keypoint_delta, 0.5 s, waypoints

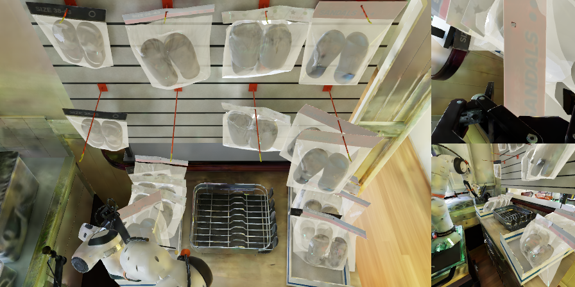R -418 1342 595, 14 58 81, 39 72 -58, 76. Camera 1504, 0 80 59, 100 0 0

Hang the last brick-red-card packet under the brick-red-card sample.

R495501505501496504506502499
